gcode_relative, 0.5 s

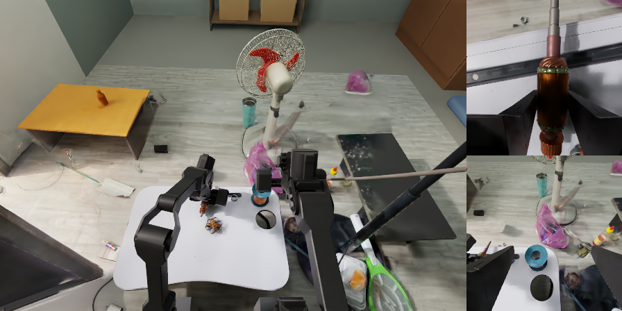R 351 -173 290, 78 2 -63, 2 -100 -1, 86. L 405 89 27, 22 -3 -98, -19 -98 -1, 28. Camera -61 -15 878, 63 -1 -77, 1 -100 1

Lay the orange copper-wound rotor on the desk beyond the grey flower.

T2 G91 G1 X-0.8 Y0.6 Z-9.3 A0.0 B0.0 C0.0 S0.0
